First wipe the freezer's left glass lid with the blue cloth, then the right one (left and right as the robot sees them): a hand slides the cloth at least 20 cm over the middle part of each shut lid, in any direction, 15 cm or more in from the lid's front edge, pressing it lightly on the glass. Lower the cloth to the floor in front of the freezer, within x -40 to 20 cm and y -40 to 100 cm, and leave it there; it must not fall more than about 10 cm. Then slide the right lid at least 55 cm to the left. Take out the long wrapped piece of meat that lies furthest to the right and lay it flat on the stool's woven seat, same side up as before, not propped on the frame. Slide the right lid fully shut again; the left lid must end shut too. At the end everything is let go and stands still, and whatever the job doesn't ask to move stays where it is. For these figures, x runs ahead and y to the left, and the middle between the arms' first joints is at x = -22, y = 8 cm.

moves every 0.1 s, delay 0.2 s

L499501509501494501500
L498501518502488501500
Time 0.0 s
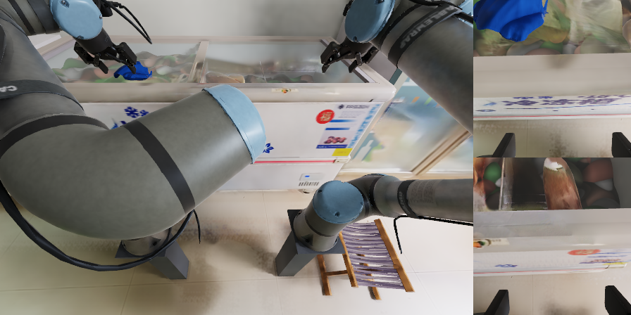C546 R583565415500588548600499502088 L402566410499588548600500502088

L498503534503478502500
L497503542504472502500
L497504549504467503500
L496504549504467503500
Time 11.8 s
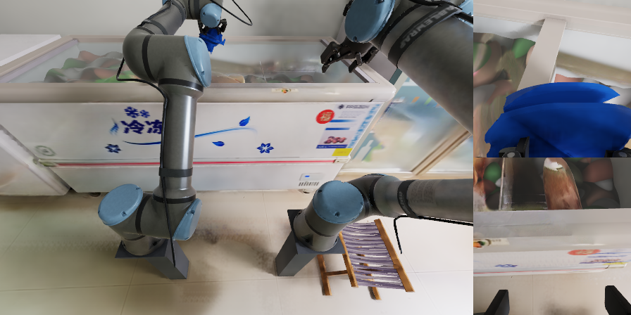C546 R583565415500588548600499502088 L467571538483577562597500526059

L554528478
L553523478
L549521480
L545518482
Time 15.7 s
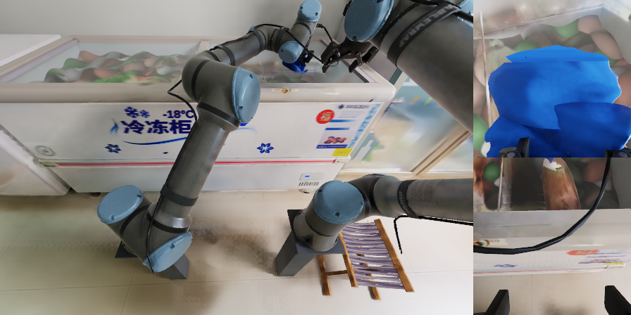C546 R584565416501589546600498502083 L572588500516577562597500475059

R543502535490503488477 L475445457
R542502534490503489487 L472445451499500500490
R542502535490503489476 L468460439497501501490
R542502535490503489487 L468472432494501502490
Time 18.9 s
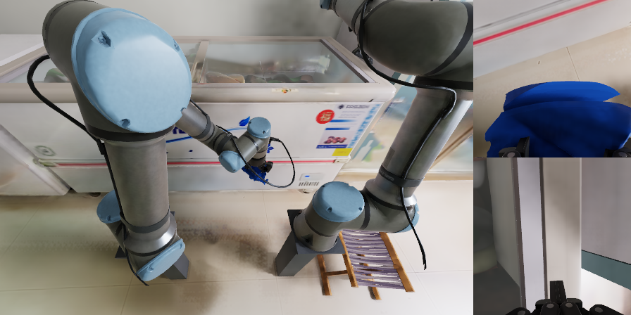C546 R648577471550587501587450502000 L521670386507597523596500472059

L500581499
L500582498
L501581499
L501581499
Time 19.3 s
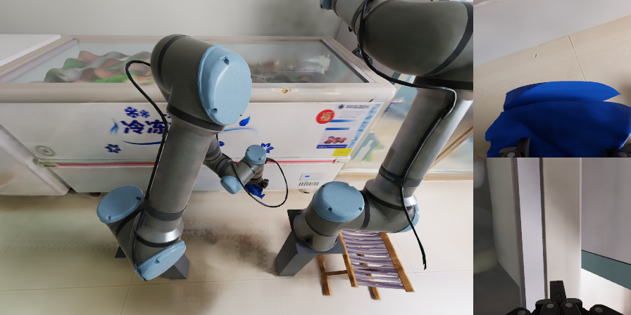C546 R648577471550587501587450502000 L520699385506597523596500472059

L501581499
L501581499
L501580499
L501581499
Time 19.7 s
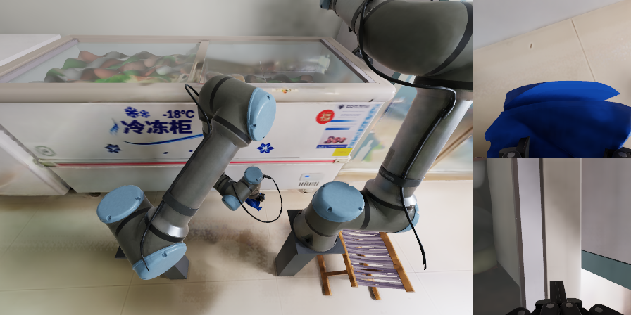C546 R648577471550587501587450502000 L520729385506597523596500472059

L501581499
L501581500
L498574493
L496567487
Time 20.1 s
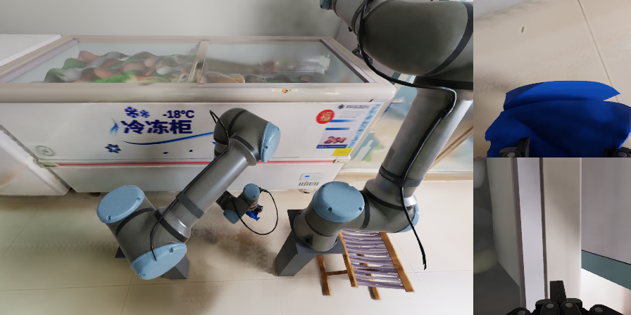C546 R648577471550587501587450502000 L521758384506597523596500472059

L494552477
L493542474
L492534471
L493531473
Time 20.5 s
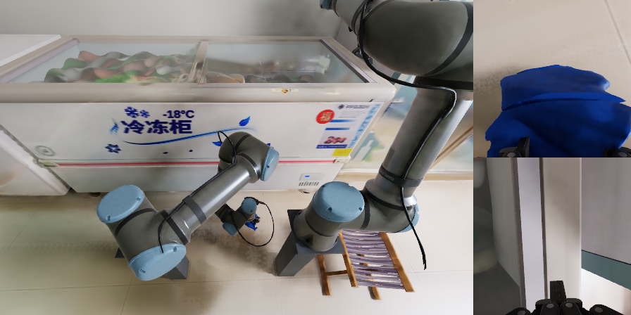C546 R648577471550587501587450502000 L519781379506597523596500472059

L496519484
L499508494
L501500502
L502499502
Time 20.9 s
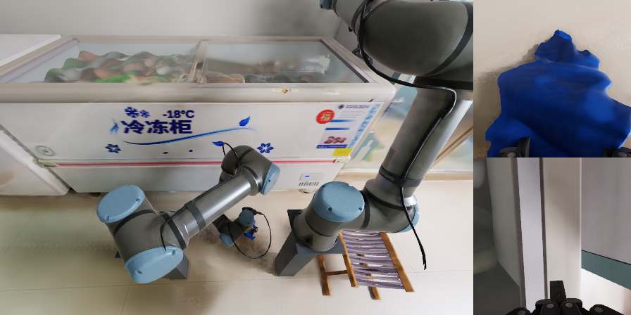C546 R648577471550587501587450502000 L516791370506597523596500472059

L501499502
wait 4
R504507500 L501500500500500500529
R509514500 L501500500500500500529
R513519500 L499485498500500500529
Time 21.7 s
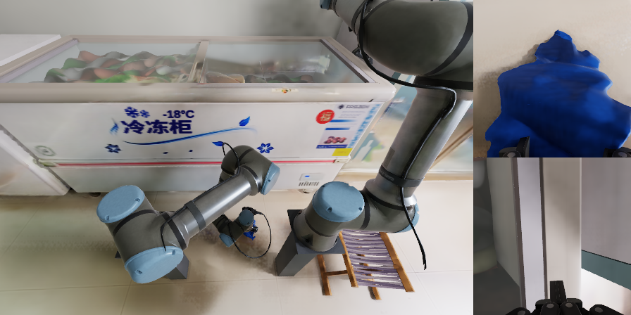C546 R648577471550587501586450502000 L516791370507597523596500472059

R514519500 L496471495500500500524
R511518500 L494453493500500500511
R509518499 L493448492
R505515499 L492443491
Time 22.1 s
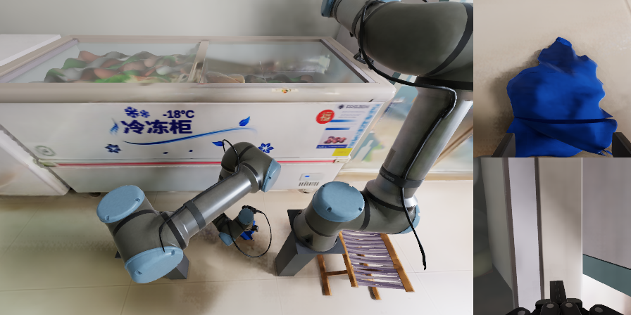C546 R653583471550586501586450502000 L515784370507597523596500472088

R503512499 L492444491
R501507500 L493449492
R500503500 L495455493
L497475495
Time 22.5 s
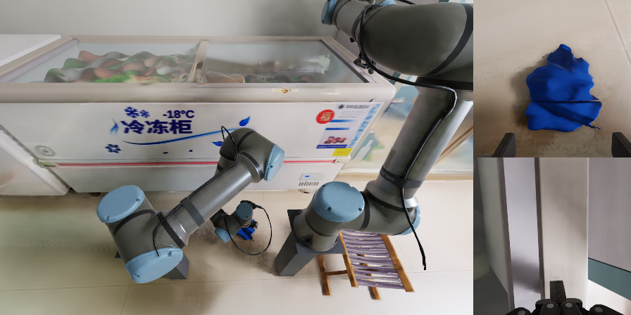C546 R655588471550586501586450502000 L513765367506597523596500472088

L499489497
hold
hold
hold
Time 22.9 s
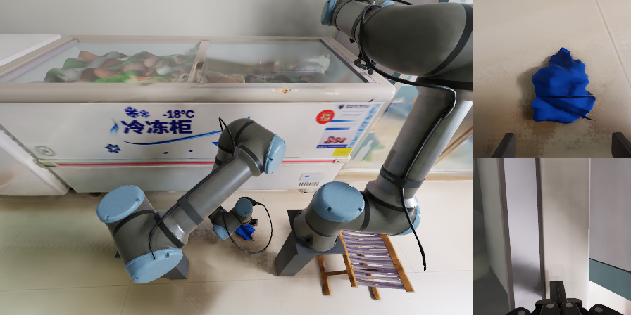C546 R655588471550586501586450502000 L512755366507597523596500472088

R500501500
R500502500
R500503500
R500503500
R500503500
R498503500
R497503499
R495503499
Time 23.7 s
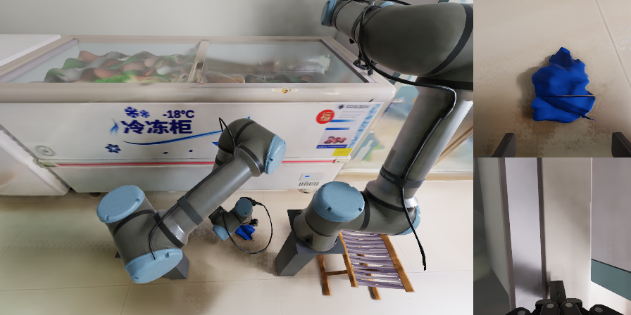C546 R655589471550587501586450502000 L512756365507597523596500472088

R493502499
R492502499
R492501499
R493501499
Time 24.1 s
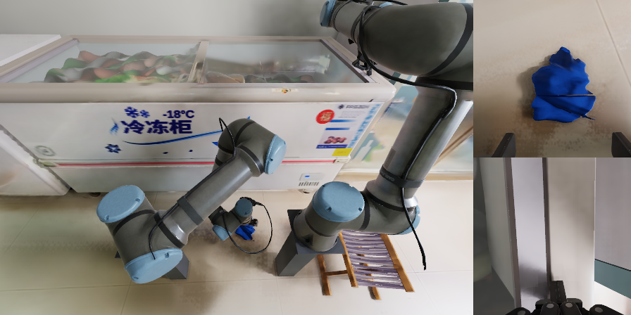C546 R653589471550586501586450502000 L512756365507597523596500472088

R494501499
R494501499
R493502499
R493502499
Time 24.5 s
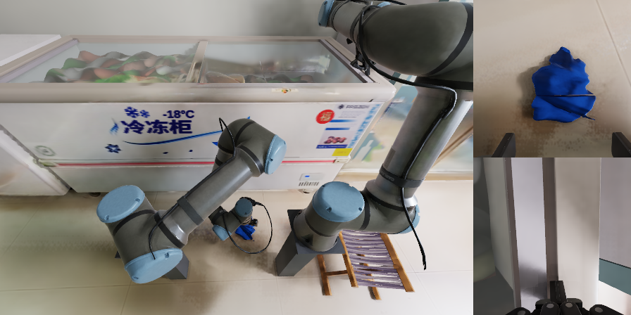C546 R651589471550586501586450502000 L512756365507597523596500472088

R494502499
R495501499
R496501499
R496501499
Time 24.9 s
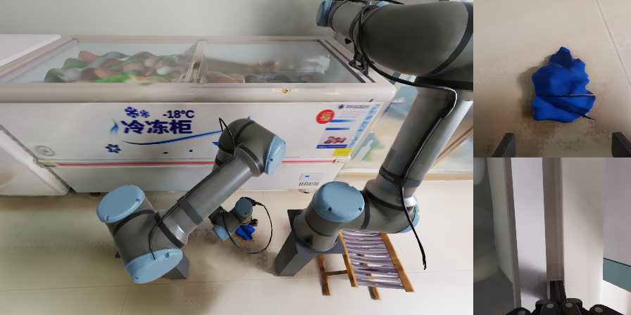C546 R650589471550586502586450502000 L512756365507597523596500472088

R496501499
R495501499
R496501499
R496502499
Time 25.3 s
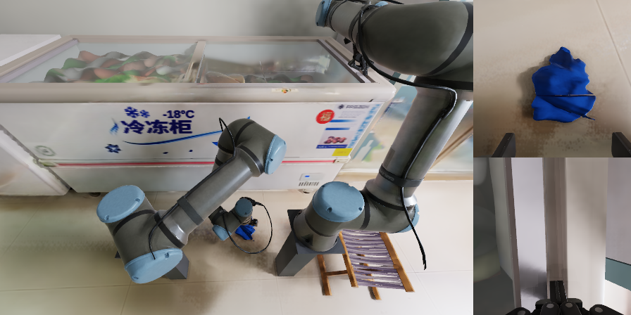C546 R649589471550586501586450502000 L512756365507597523596500472088

R496502499
R496502499
R496501499
R496501499
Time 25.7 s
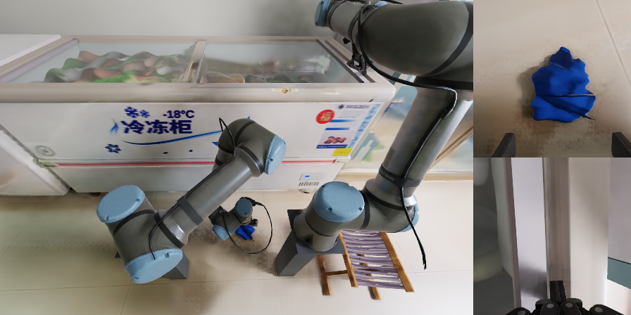C546 R648589471550586502586450502000 L512756365507597523596500472088

R495501499
R496501499
R497501500
R498501500
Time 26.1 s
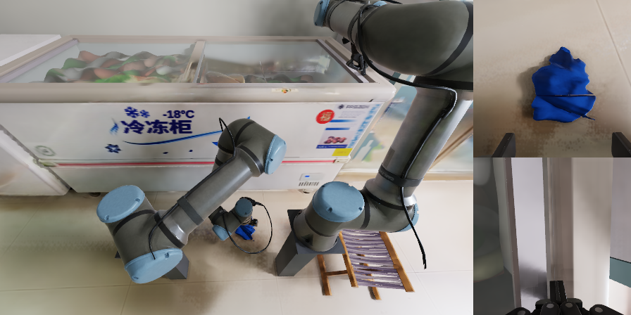C546 R647589471550586501586450502000 L512756365507597523596500472088

R498502500
R499502500
R500500500
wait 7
R503501500500500508500
R506501500500500516500
R506503500500500525500
R504504500499500528500
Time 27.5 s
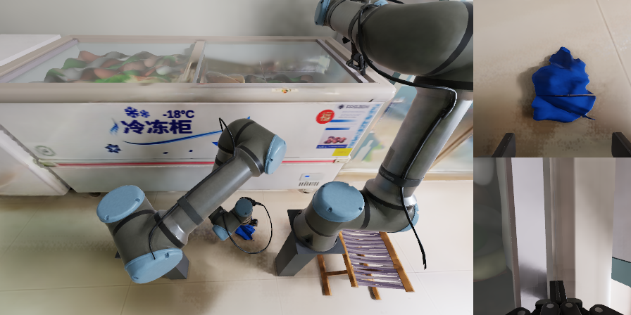C546 R647589471546589501589454502000 L512756365507597523596500472088

R500507500500500530500
R497508500501500530500
R493506500503500519500
R491502500503500508500
